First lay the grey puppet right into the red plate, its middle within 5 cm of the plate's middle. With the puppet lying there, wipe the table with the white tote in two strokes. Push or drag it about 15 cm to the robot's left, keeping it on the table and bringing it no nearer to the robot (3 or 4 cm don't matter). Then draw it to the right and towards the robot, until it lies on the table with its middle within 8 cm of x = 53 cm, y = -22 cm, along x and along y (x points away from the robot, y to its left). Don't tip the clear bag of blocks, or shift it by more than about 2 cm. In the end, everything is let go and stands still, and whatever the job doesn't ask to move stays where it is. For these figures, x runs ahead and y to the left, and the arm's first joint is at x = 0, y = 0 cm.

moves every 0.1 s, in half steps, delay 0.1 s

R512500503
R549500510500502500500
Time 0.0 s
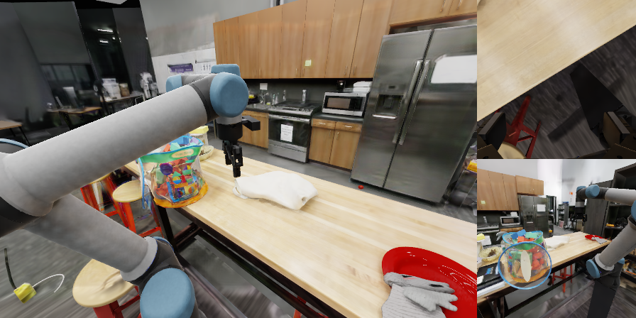C525 R490575389499600499531500405085

R607502519500506500500
R677506521500510500500
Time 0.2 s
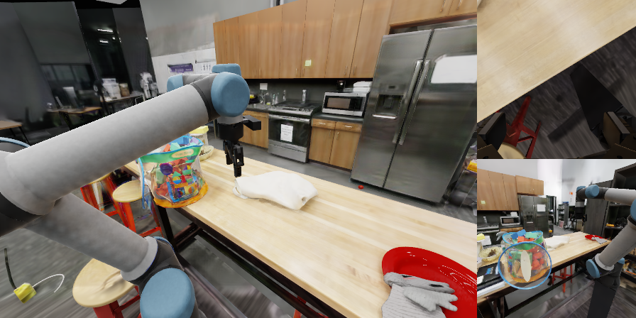C525 R492575389499600500531500405085

R754518516500516500500
R718518510500514500500
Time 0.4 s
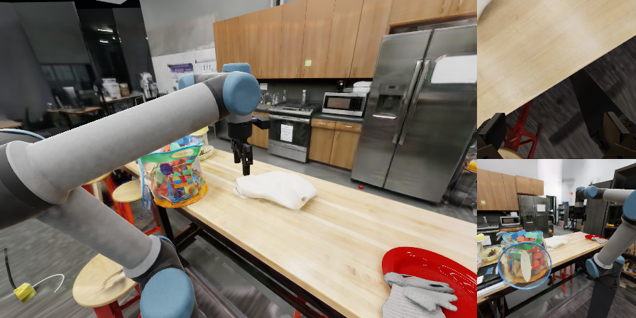C525 R504575391499600500529500404085

R769534492500516500500
R704530487500512500500
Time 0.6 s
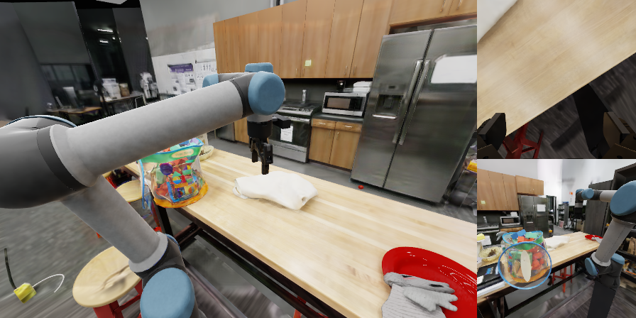C525 R516576392499600500526500403085

R764550461500514500500
R704542464500510500500
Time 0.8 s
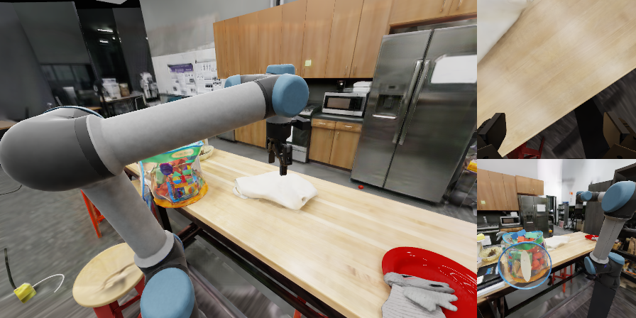C525 R533578391499600500523500403085

R769566429500514500500
R708556438500512500500
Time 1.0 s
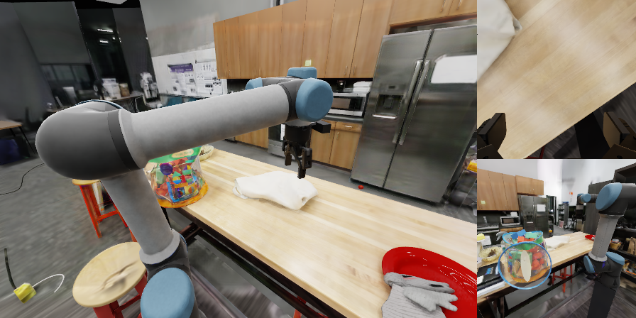C525 R544580389499600500521500402085

R768586395500516500500
R708570411500512500500
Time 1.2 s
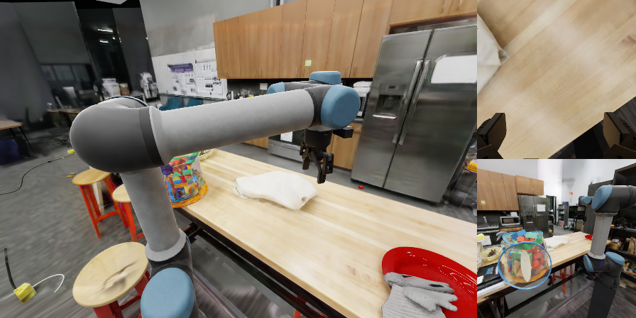C525 R561585384499600500518500402085

R757602363500516500500
R696584387500512500500
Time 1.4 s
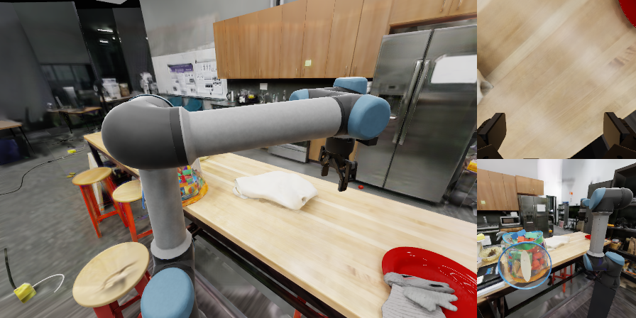C525 R572588380499600500515500401085

R733614339500514500500
R675592372500510500500
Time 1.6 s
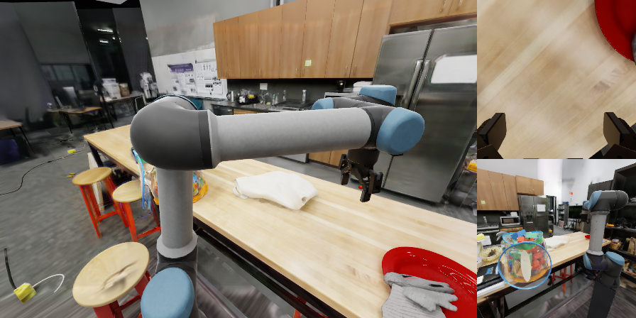C525 R586594373499600500513500401085

R700620330500512500500
R648594364500510500500
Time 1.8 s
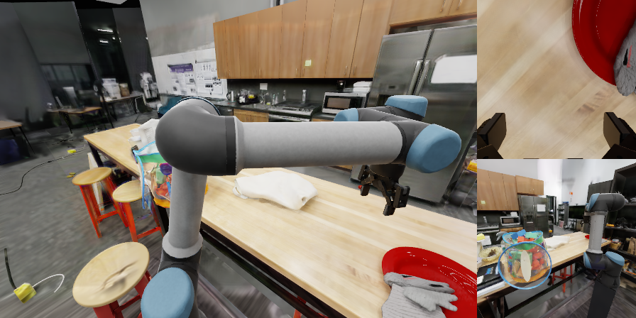C525 R598599364499600500510500401085

R662618331500512500500
R659628313500512500500
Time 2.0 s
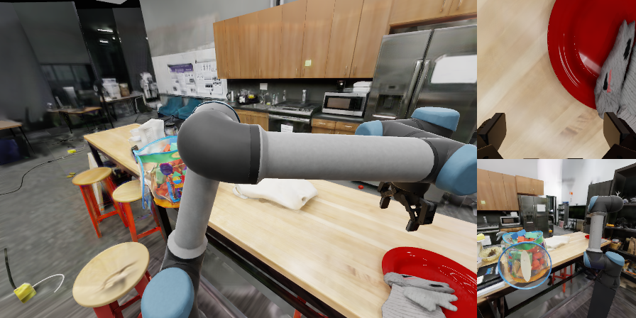C525 R608606355500600500508500400085

R624606347500510500500
R609602351500510500500
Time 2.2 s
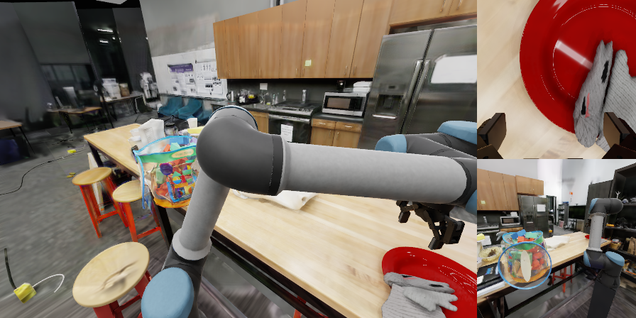C525 R617612345500600500505500400085

R578582383500508500500
R553558418
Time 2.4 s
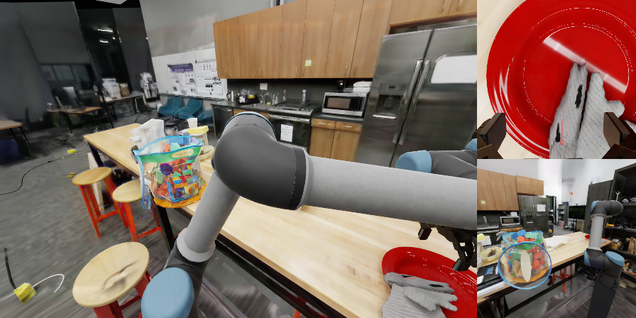C525 R624618336500600500503500400085

R532538447
R517522470
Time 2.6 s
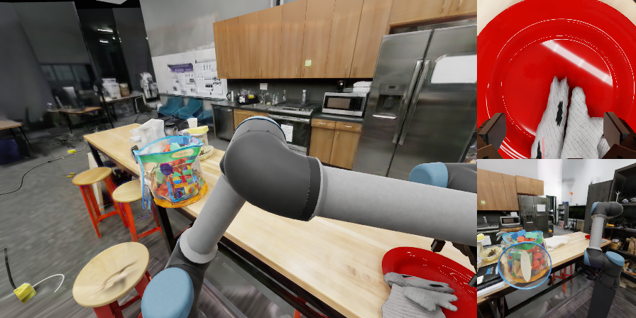C525 R628623330500600500502500400085

R509514484
R502508492
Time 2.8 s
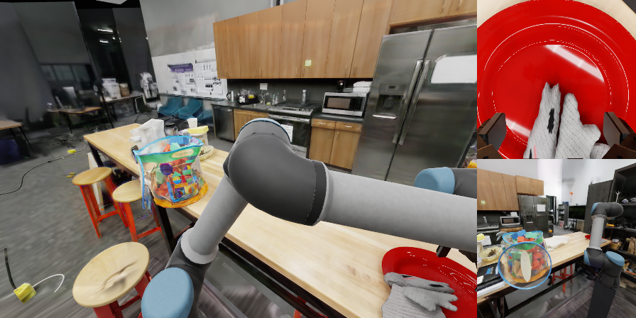C525 R629623329500600500501500400085

R501506496
hold
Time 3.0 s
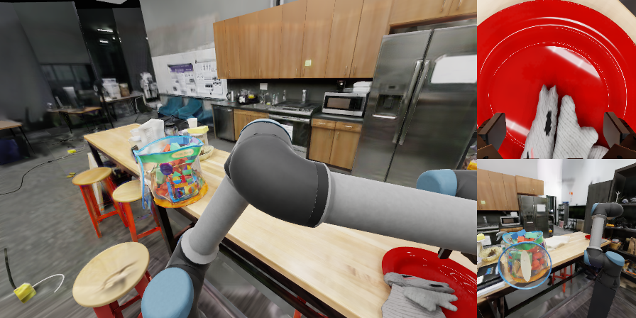C525 R630624328500600500501500400085

hold
hold
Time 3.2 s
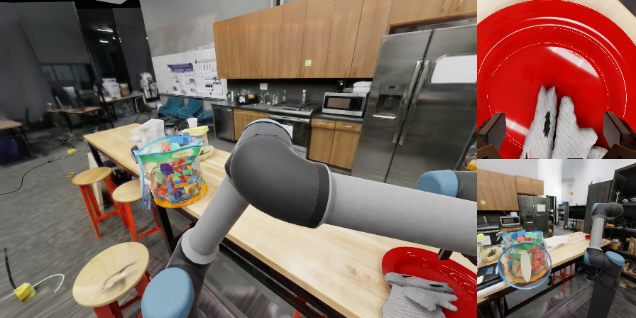C525 R630625328500600500501500400085

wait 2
R496510501500502500500
R493522502500506500500
R489534501500508500500
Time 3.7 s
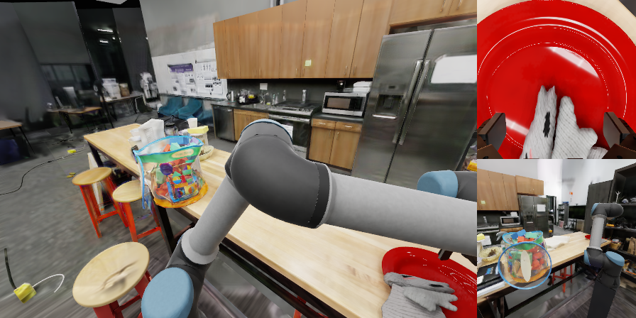C525 R630625328500600500501500400085

R487542500500510500500
R485546500500512500500
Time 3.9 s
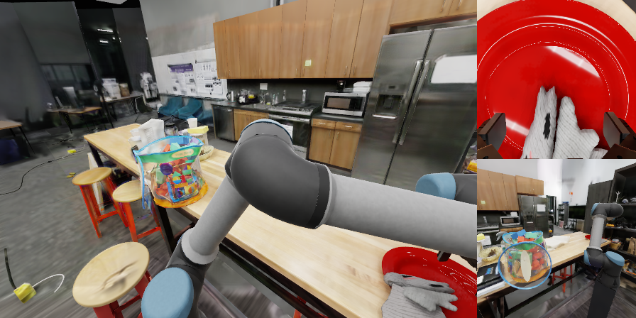C525 R629627328500600500499500400085

R485546500500512500500
R488536499500510500500
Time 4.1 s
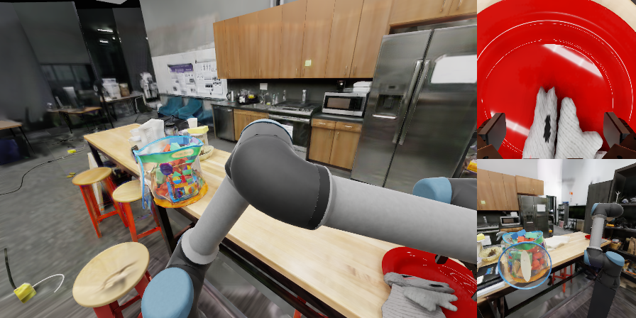C525 R628630328500600500497500400085

R490538499500508500500
R492540498
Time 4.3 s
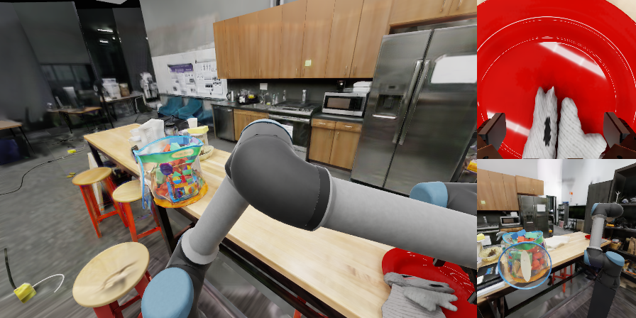C525 R628632328500600500495500400085

R494544498
R494550498
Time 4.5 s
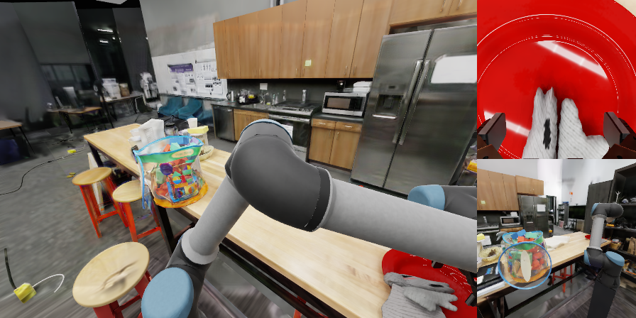C525 R628634328500600500494500400085

R496552499
R496548499
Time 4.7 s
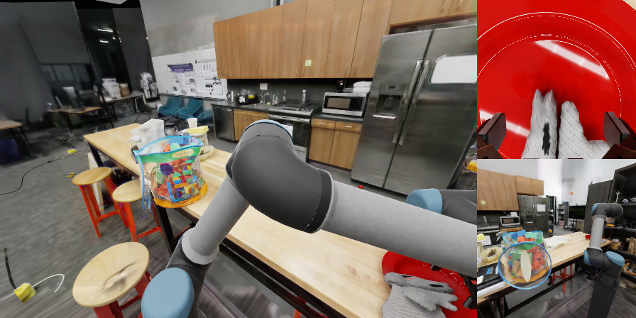C525 R628636328500600500494500400085

R496540499
R496532499
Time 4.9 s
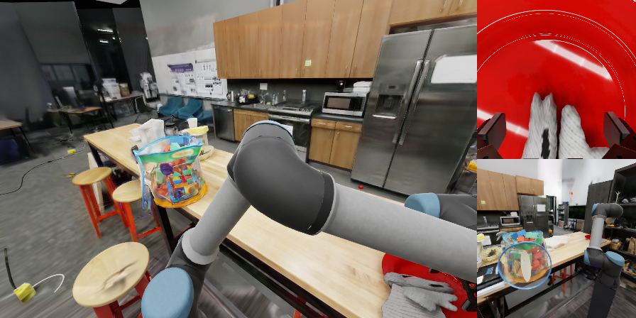C525 R628639328500600500494500400085

R496526499
R496520499
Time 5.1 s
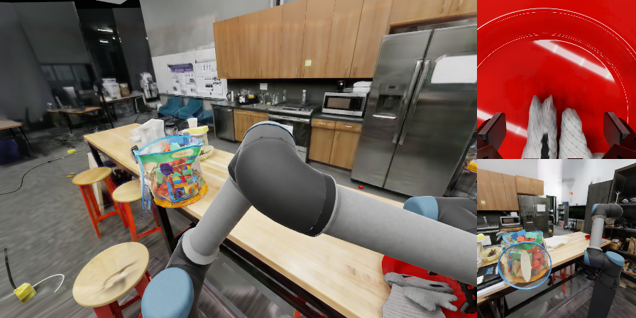C525 R627641328501600500494500400085

R496516499499500502460
R496512499499500502460
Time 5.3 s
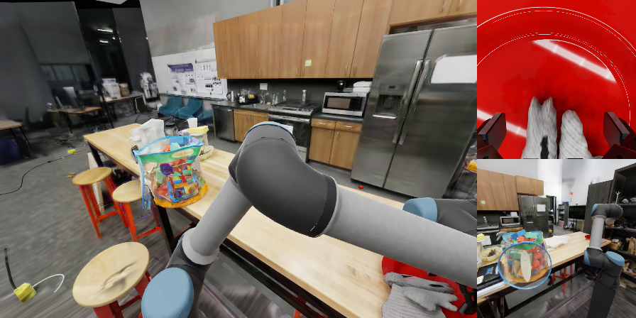C525 R627642328500600500494500400085

R496508499499500502460
R496506499
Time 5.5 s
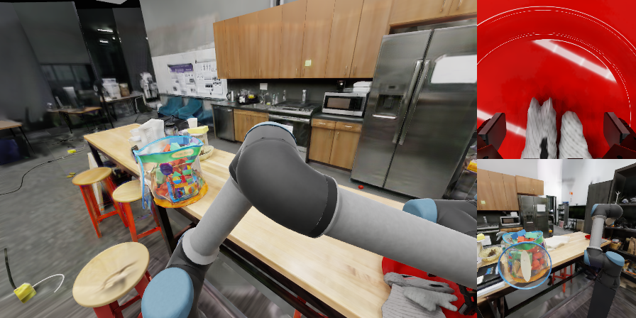C525 R627642328500600500494500400077

R496506501500500500460
R496506501500500500460
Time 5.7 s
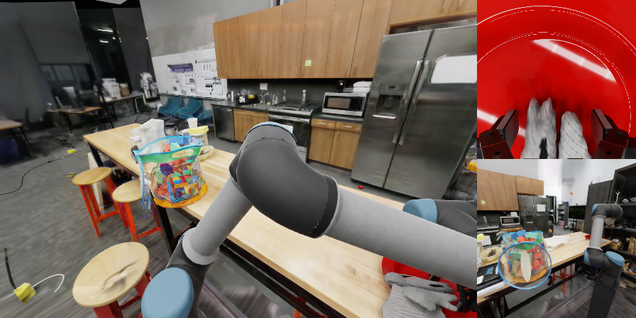C525 R627642327500600500494500400057

R498504501500500500460
R498502499500500500460
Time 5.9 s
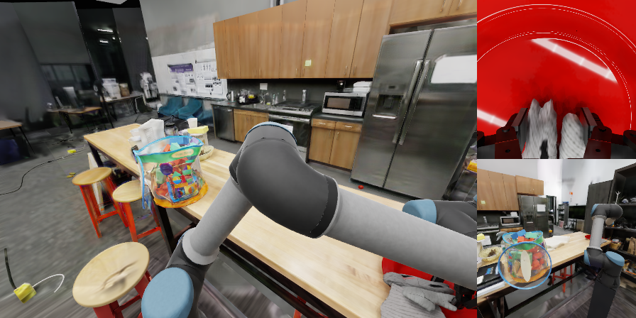C525 R627643328500600500494500400044

R498500499500500500460
R498500499500500500460
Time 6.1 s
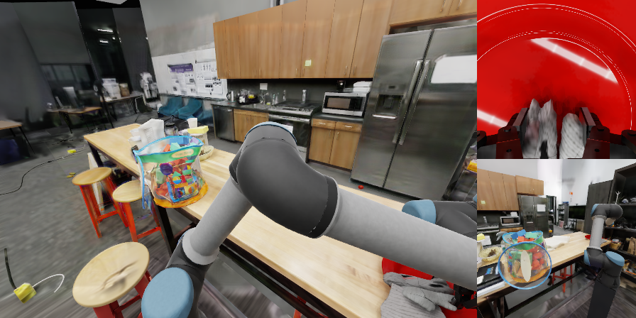C525 R627643328500600500494500400043

R498500499500500500460
hold
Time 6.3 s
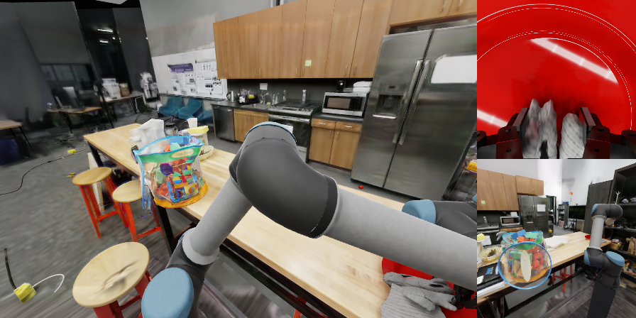C525 R627643328501600500494500400043

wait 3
R499488502
R499476502
R501464502
R503454503
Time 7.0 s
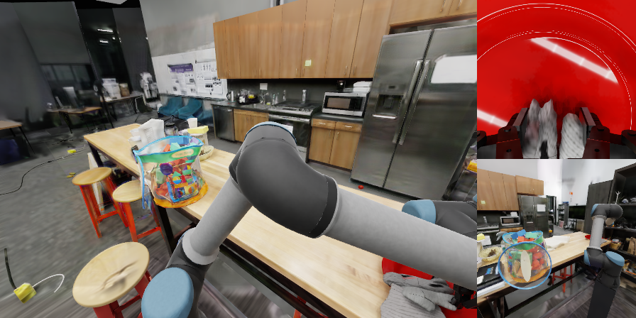C525 R627642328500600500494500400043

R506446502
R508442502
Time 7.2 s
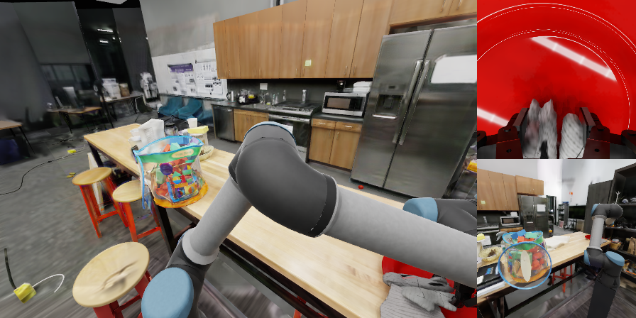C525 R627641328499600500494500400043

R511438505
R513436506
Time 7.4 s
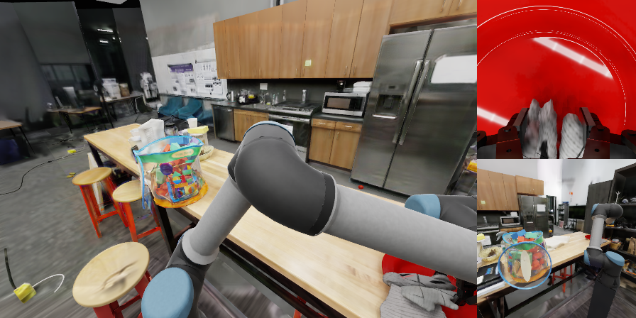C525 R627639328499600500494500400043

R512440508
R510450507
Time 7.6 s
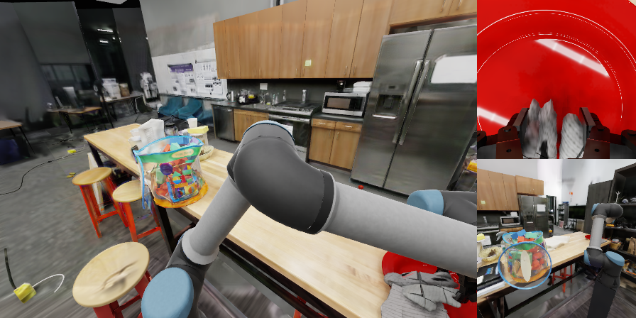C525 R628635328499600500494500400043

R508462507
R507472504
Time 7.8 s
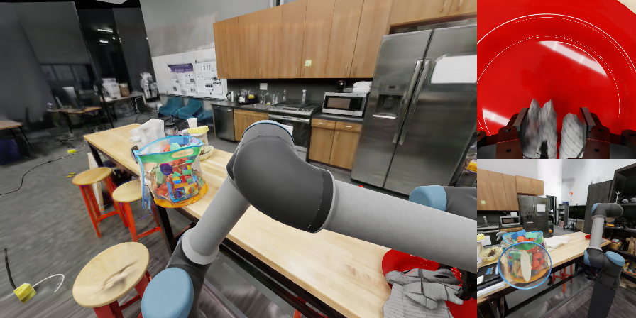C525 R628634328499600500494500400043

R505478504
R505480504
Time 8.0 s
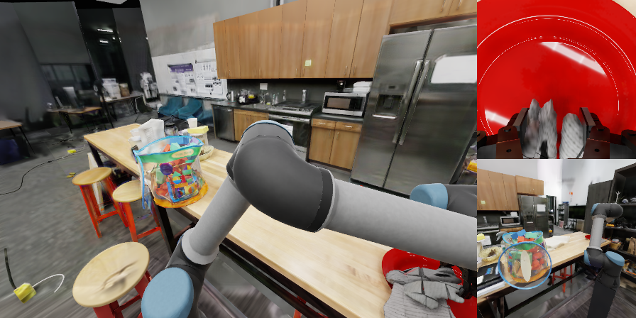C525 R628633328499600500494500400043

R505482504
R503488503
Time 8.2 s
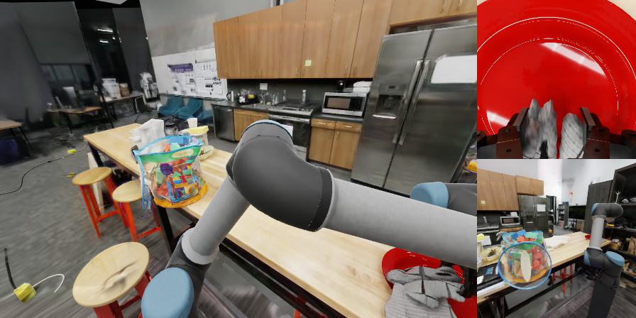C525 R628632328500600500494500400043

R501492502
hold
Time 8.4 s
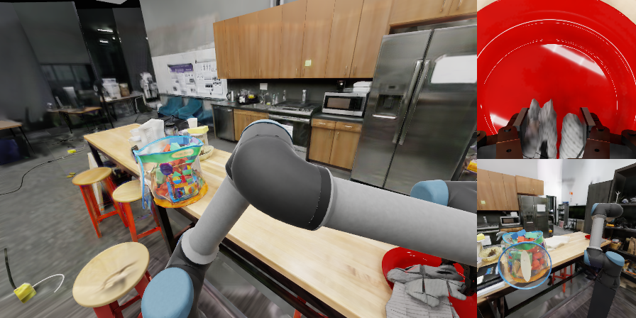C525 R629630328500600500494500400043

hold
hold
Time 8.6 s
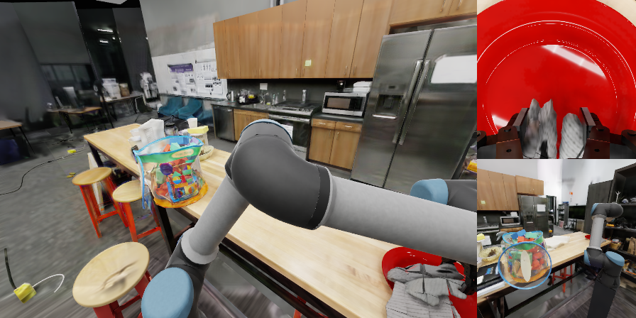C525 R629630329501600500494500400043

R500504500
R501506498
